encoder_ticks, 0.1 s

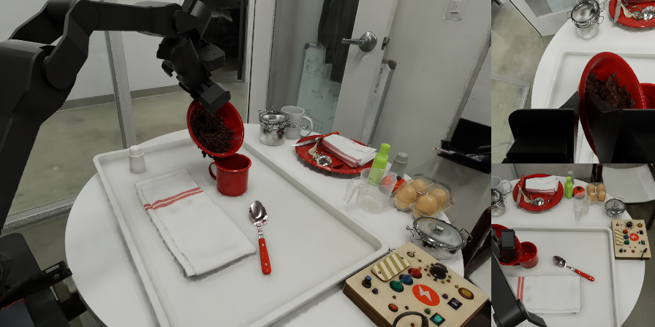R joints 21 128 122 -46 -3 28, 539 217 215, 57 27 -78, 1 -95 -32, 4. Camera 75 -362 461, 64 59 -50, 70 -71 5
2287,3501,3438,1530,2016,2361,4

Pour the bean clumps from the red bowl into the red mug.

2262,3486,3409,1567,1983,2416,0
